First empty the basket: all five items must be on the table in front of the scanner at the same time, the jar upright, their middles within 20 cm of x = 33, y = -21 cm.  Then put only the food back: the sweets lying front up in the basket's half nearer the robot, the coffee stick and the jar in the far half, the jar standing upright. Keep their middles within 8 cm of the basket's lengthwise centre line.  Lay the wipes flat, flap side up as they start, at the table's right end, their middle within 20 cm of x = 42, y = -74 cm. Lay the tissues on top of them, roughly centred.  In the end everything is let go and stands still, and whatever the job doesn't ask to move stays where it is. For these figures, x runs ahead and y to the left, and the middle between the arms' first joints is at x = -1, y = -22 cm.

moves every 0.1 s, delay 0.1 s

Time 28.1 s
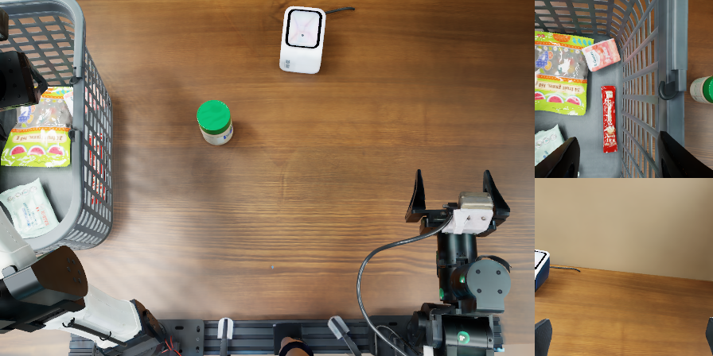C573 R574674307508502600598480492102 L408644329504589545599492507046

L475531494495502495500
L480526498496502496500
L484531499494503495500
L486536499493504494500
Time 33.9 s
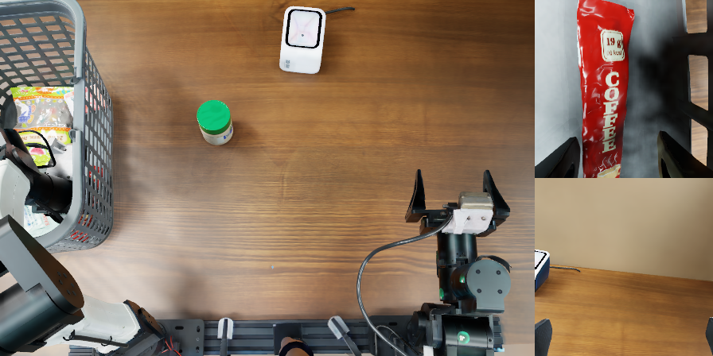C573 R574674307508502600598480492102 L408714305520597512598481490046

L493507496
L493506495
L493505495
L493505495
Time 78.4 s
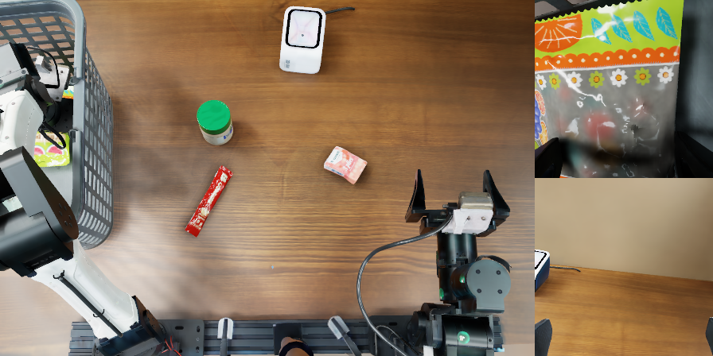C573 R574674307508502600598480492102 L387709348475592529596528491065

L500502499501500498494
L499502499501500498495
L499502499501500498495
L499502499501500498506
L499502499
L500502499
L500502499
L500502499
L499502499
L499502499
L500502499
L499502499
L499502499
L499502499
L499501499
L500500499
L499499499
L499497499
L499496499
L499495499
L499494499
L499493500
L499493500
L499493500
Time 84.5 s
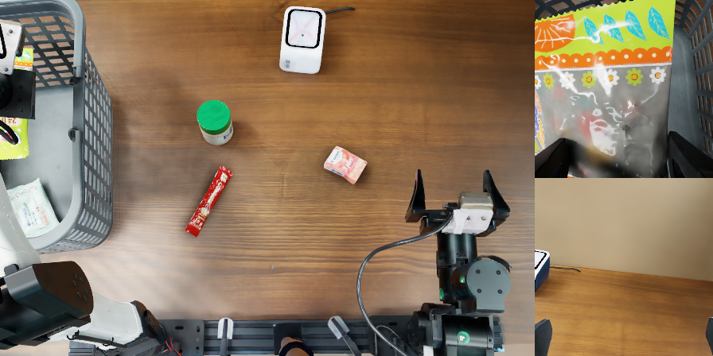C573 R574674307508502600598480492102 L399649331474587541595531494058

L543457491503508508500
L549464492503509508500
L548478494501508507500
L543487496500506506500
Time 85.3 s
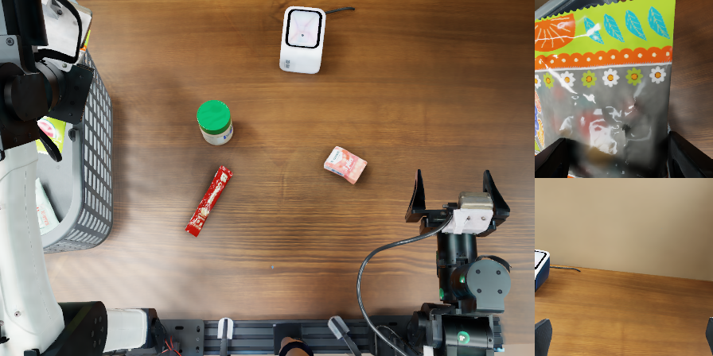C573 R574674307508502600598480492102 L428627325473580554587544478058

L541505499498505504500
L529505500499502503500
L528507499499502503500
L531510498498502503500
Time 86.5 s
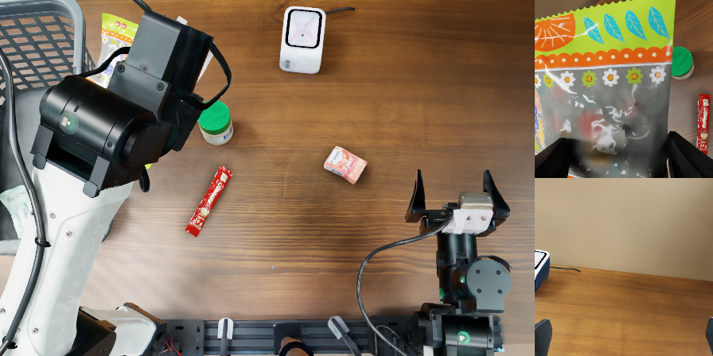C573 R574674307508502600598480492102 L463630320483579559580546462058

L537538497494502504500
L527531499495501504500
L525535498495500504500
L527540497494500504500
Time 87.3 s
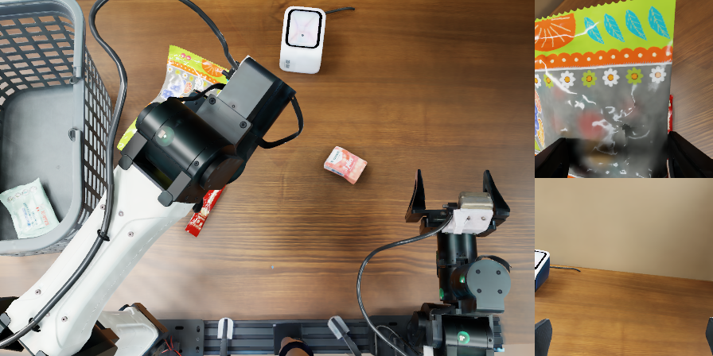C573 R574674307508502600598480492102 L479642316488582557578543455058

L528553490492501505500
L521543492493500505500
L520545491493500505500
L522550490493500504500
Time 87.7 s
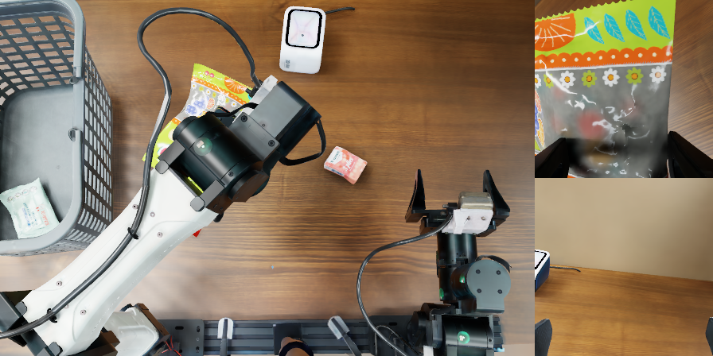C573 R574674307508502600598480492102 L486651314490583555578541452058

L526557486491501505500
L519548488492500505500
L518549488492500505500
L519552487493500505500
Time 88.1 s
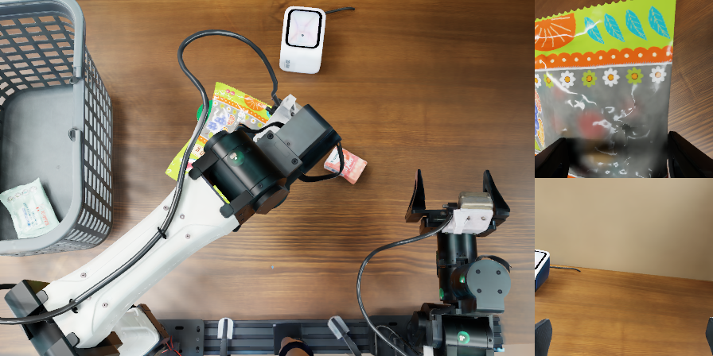C573 R574674307508502600598480492102 L493660312493585552578538450058

L522559484491501505500
L515552485492501506500
L514552484492501506500
L515553483493501505500
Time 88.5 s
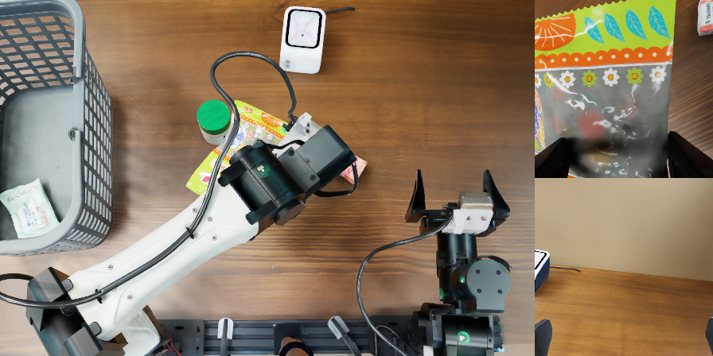C573 R574674307508502600598480492102 L499670309495587550578534448058

L518559481492501505500
L511553482492501507500
L509553481492501507500
L510554481493501506500
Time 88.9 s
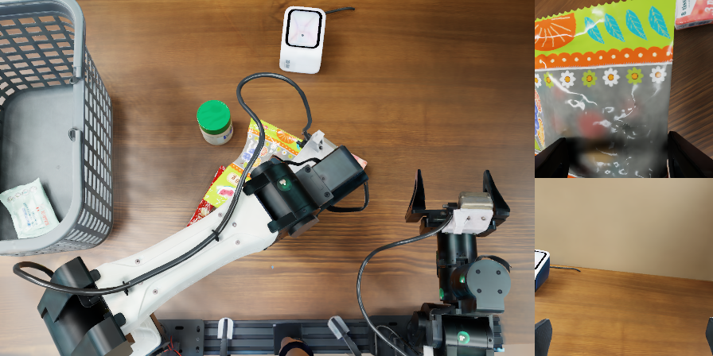C573 R574674307508502600598480492102 L505681306498588547578531445058

L512561478492501506500
L506553480492501507500
L503554479492500507500
L502553481494500506500
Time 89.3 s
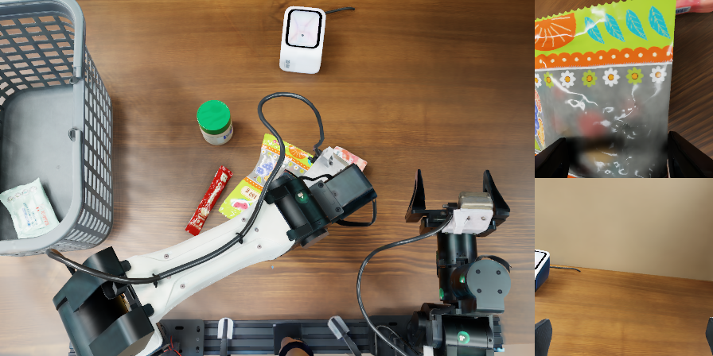C573 R574674307508502600598480492102 L510690303501590544578528443058

L502555480494501507500
L496548481493501508500
L493543483494500508500
L493540486495500508500
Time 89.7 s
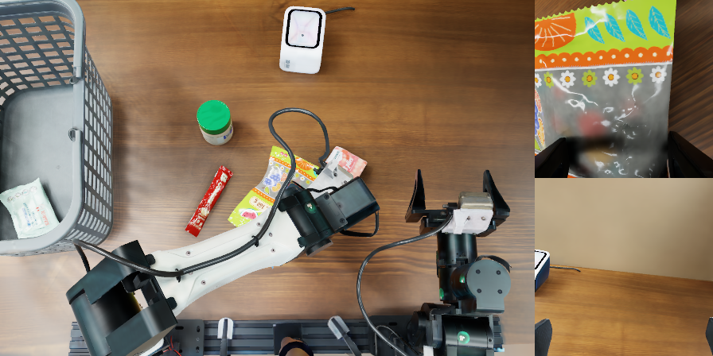C573 R574674307508502600598480492102 L513698301503591542578525442058

L492542485495500508500
L491542485495501509500
L490538485495501509500
L490536486496501509500
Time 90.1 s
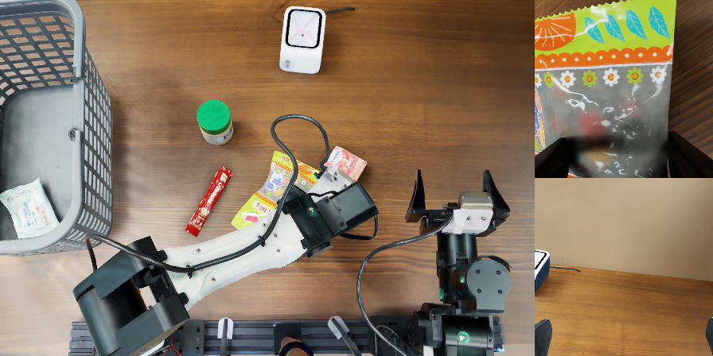C573 R574674307508502600598480492102 L514703300503591542578524442058

L489535486496500508500
L488536486496500509500
L487535487496500509500
L488532487496501509500
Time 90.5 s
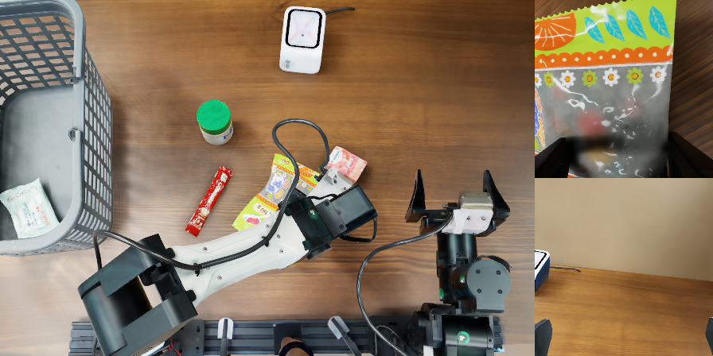C573 R574674307508502600598480492102 L515706300503591542578524442058

L487529487496501509500
L488527487496501509500
L488527487496501509500
L488527487496501509500
L488527487496501509500
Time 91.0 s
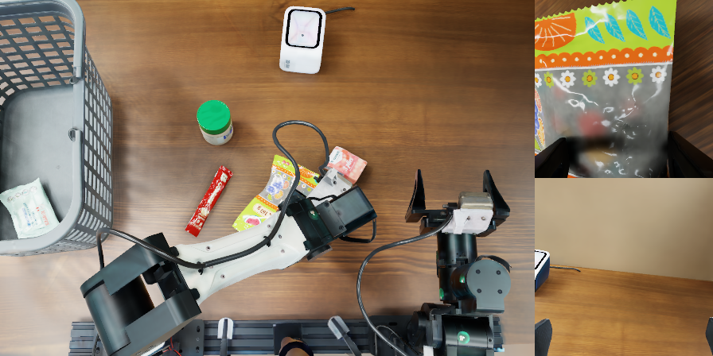C573 R574674307508502600598480492102 L514708300503591541578524442058

L489522490497500507500
L493511495499499504500
L497503499
hold
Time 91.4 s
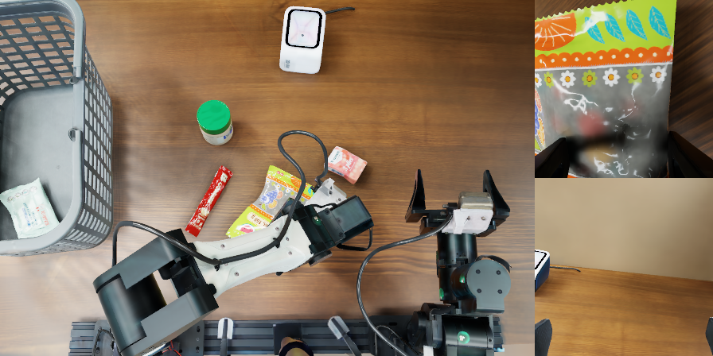C573 R574674307508502600598480492102 L512714297497593538576527441058

hold
hold
L499500501501500501524
L499500500500500500524
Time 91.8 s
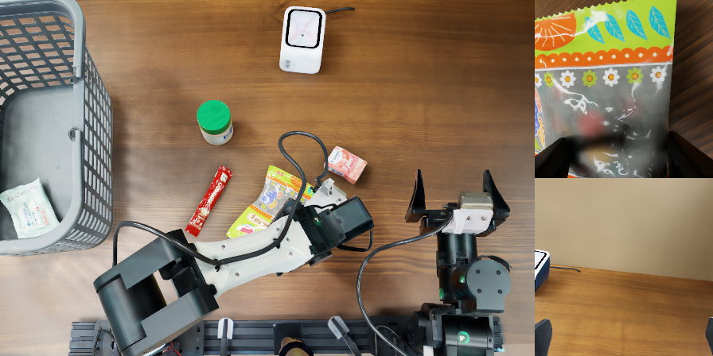C573 R574674307508502600598480492102 L512714297497592538576527441063

L500500500500500500513
hold
hold
hold
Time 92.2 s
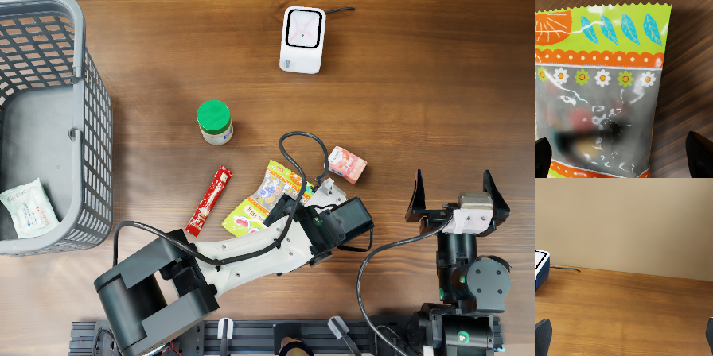C573 R574674307508502600598480492102 L511713297496592539576528442081

L500491499
L500481499
L502463500
L509445504501501495500
L515450506503500492500
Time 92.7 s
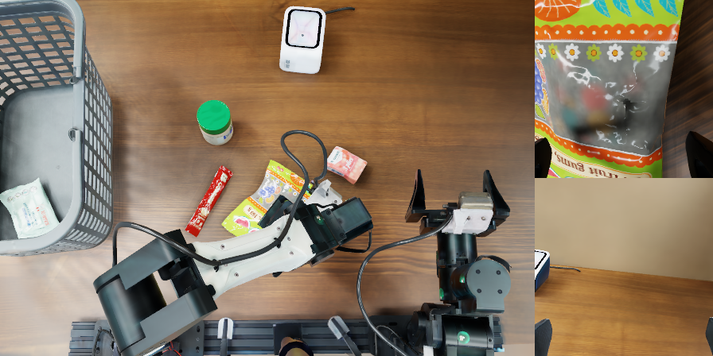C573 R574674307508502600598480492102 L509710296490593536574531440081

L514466506503500492500
L508483503502501495500
L505489501501501496500
L505489500501501497500
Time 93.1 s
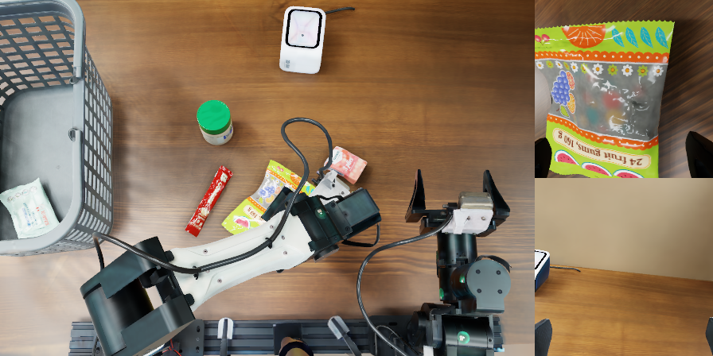C573 R574674307508502600598480492102 L511703297494592538575530441081

L504489500501501497500
L504489501501500497500
L505490501501500497500
L504494501
L502498500
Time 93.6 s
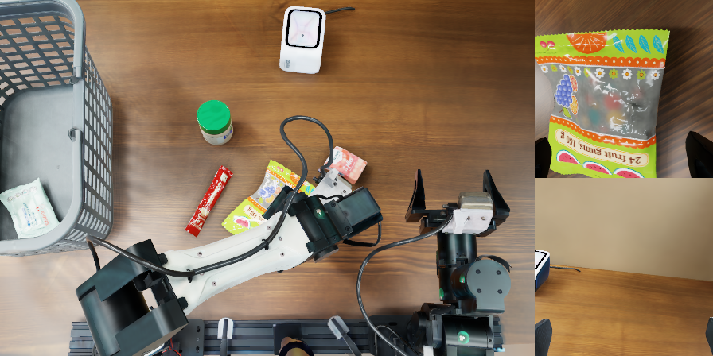C573 R574674307508502600598480492102 L512700297496592539576529441081

hold
hold
L499489500
L498478501
L487465508500497498500
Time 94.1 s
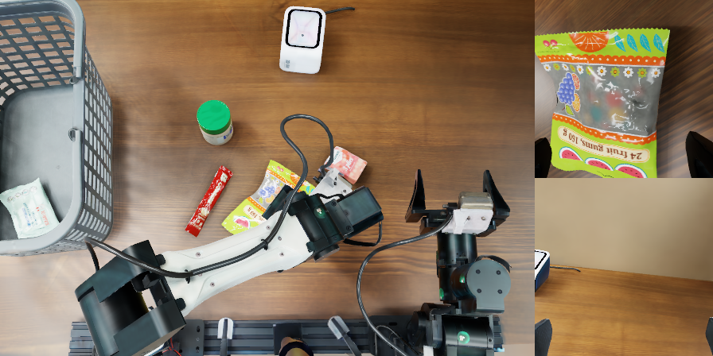C573 R574674307508502600598480492102 L511698297495592538575529441081

L475459515501494497500
L461456520502491496500
L454456522503490497500
L451457520502490498506
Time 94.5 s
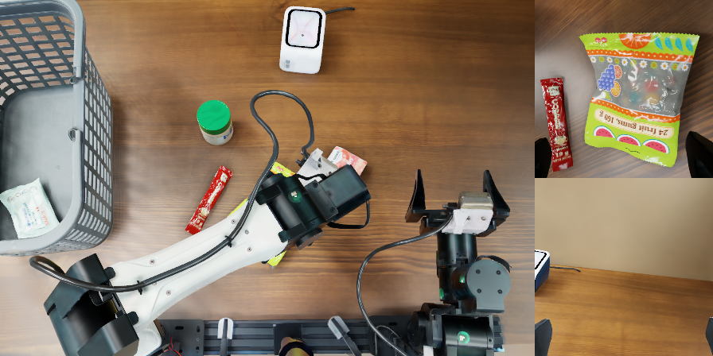C573 R574674307508502600598480492102 L502684300495592539580527447081

L451459519502490498506
L451460518503490498505
L451461517503491498500
L450461516503491498500
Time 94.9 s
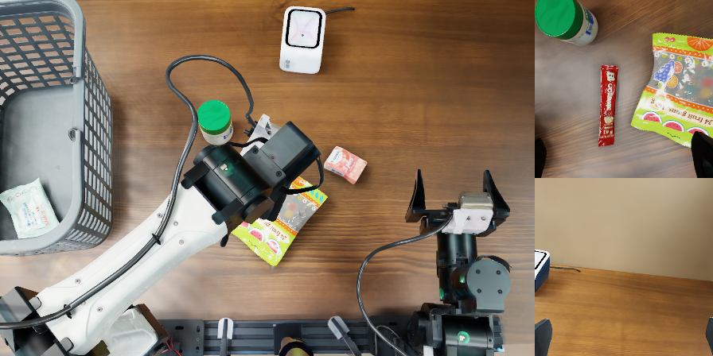C573 R574674307508502600598480492102 L485669305492591541587526459088

L448461515503491498500
L447463512503491499505
L446464510503491499505
L445467508503490499500
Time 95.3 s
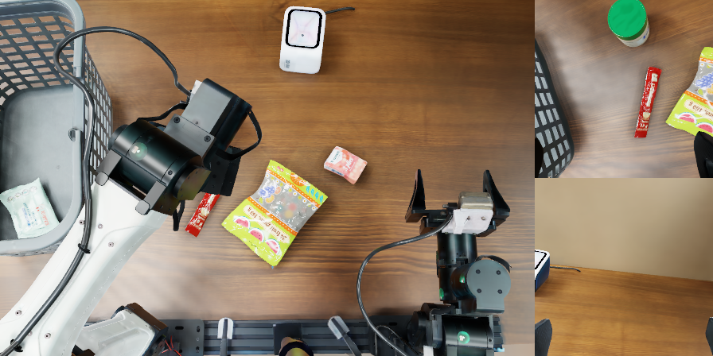C573 R574674307508502600598480492102 L466654309489589543593525472092

L444469507503490499500
L450476505502491499505
L457482504501493499505
L461486503500494499500
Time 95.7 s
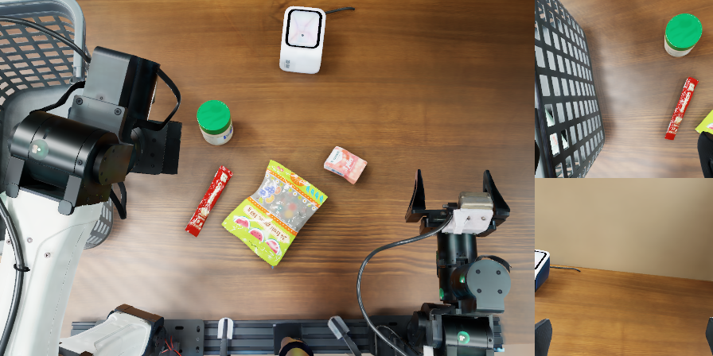C573 R574674307508502600598480492102 L447643311484587546596524488096

L474493503499497500500
L473495503498497500500
L468497503498495499500
L460494504498492499500
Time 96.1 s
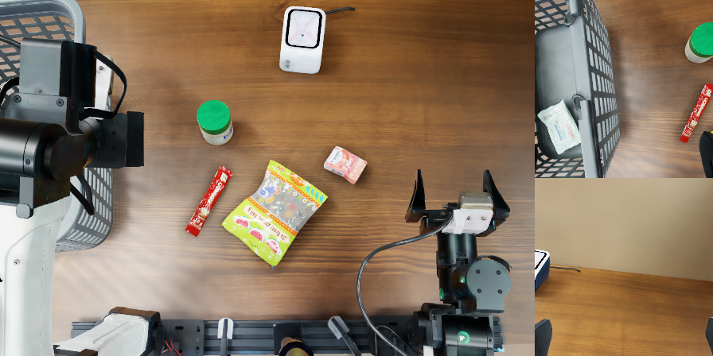C573 R574674307508502600598480492102 L436637310481586547597523496097

L472500505497496499500
L472505506496496498500
L467507505496495497500
L459506504496492497500
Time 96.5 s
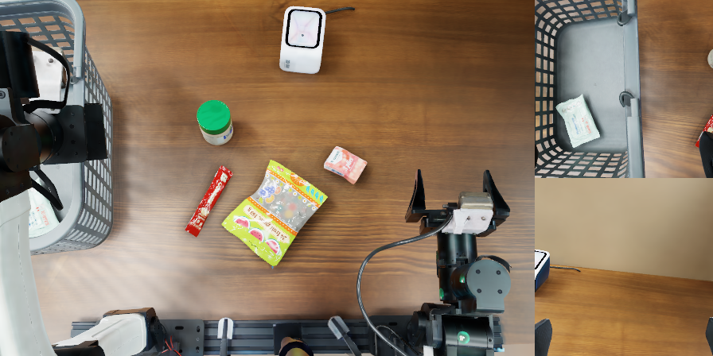C573 R574674307508502600598480492102 L424634309477586547597522506097

L471507504496496497500
L472514504495496497500
L467519503495495496500
L459523502494493495500
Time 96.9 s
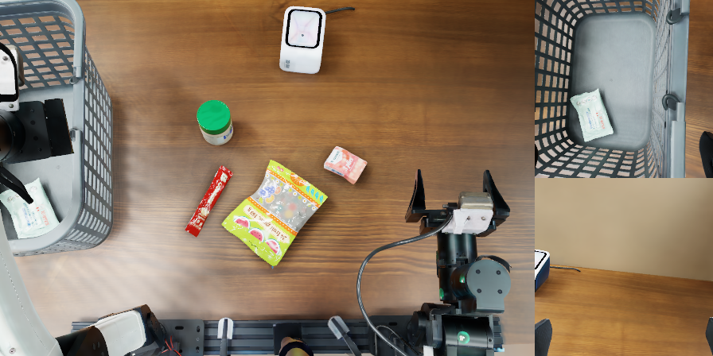C573 R574674307508502600598480492102 L413634308475586543597521515097

L470522505494496495500
L475530505493497494500
L474536504493496493500
L469544500491494492500
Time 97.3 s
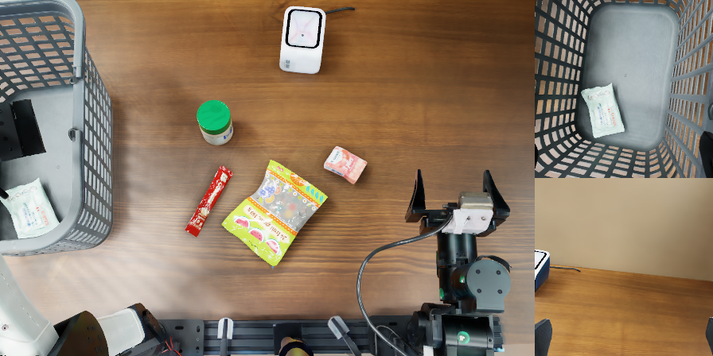C573 R574674307508502600598480492102 L403638307474588539596519522097

L477539501491496492500
L482543501491497492500
L483547499492496492500
L481554496490495491500
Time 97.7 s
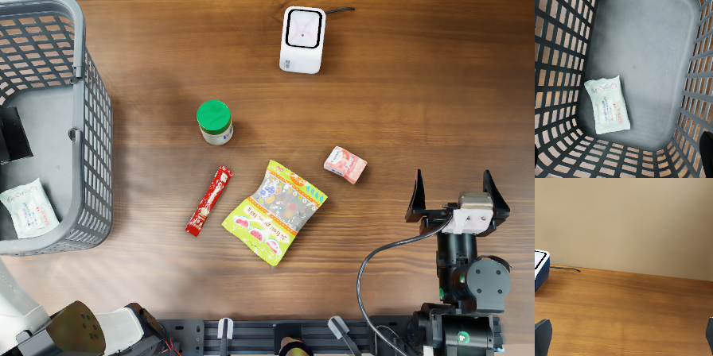C573 R574674307508502600598480492102 L396647306476591533595516527097

L486544496491496492500
L488545496492497491500
L488549495492496491500
L486557493491495490500
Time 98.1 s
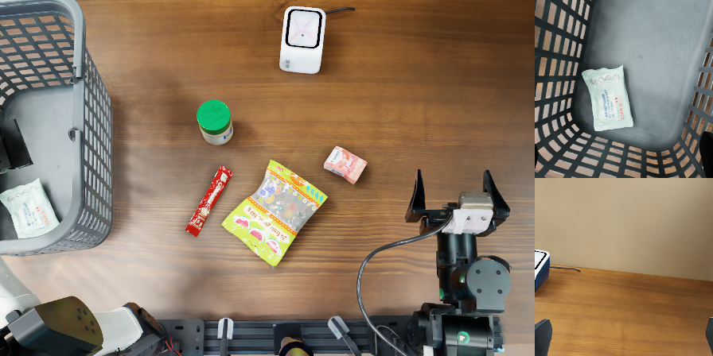C573 R574674307508502600598480492102 L391657305479594526594513531097

L490547494492497491500
L491547492492497491500
L490549491493497492500
L489556488492496491500
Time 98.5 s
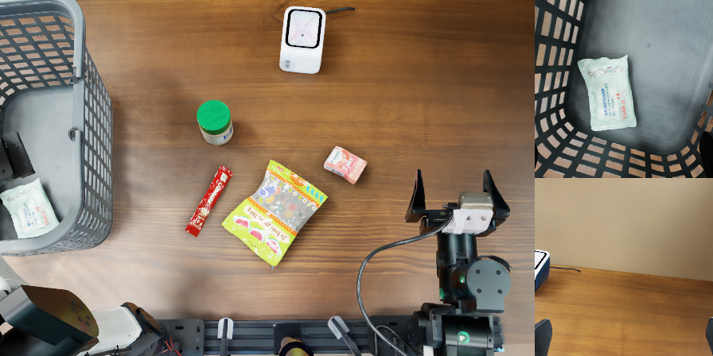C573 R574674307508502600598480492102 L388668303483596520594510534097

L493547490492497491500
L495546489493497491500
L494545490494497492500
L495548487494497491500
